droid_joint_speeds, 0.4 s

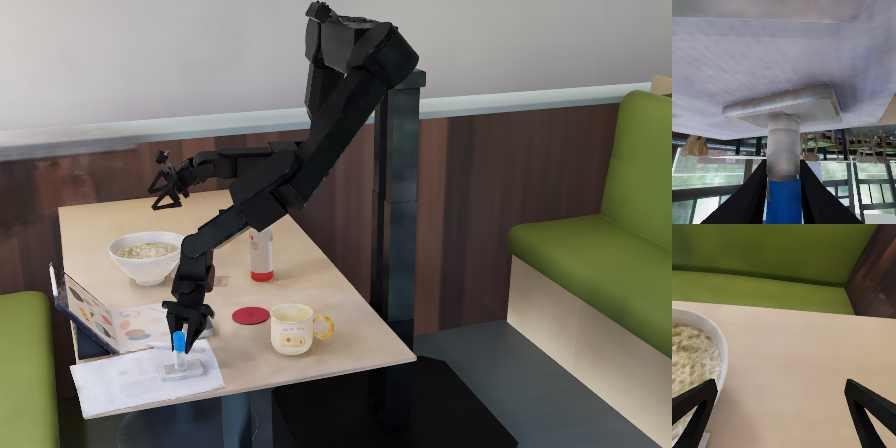R joints -6 8 0 -87 1 1 35, 613 -270 177, 85 -9 -52, -1 -99 16, 99. L joints 48 -20 -75 32 -44 -53 -26, 638 393 56, 33 62 -71, -89 45 -1, 24. Torso joints 0. Base. Camera 794 1914 879, -29 -89 -34, -95 31 0

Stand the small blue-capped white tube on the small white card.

[0.00, 0.00, 0.00, 0.00, 0.00, 0.00, 0.00, 0.01, 0.00, -0.01, 0.02, 0.06, 0.01, -0.02, -0.03, 0.45, 0.000, 0.000, 0.000, 0.000]
